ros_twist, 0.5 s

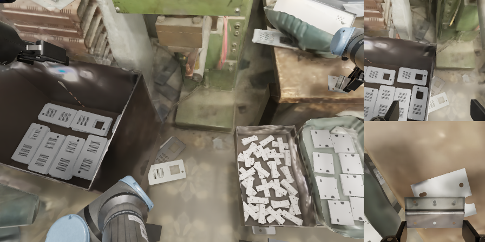R 672 -529 40, -2 -3 -100, 91 -42 -1, 71. L 371 372 425, 48 3 -88, 4 -100 -1, 87. Camera 81 -16 771, 43 15 -89, 15 -98 -9

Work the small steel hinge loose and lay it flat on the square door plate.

right_twist: {linear: {x: 0.016, y: -0.038, z: 0.006}, angular: {x: 0.00, y: 0.01, z: 0.32}}
right_gripper: {position: 0.031}
left_twist: {linear: {x: 0.000, y: 0.000, z: 0.000}, angular: {x: 0.00, y: 0.00, z: 0.00}}
left_gripper: {position: 0.087}
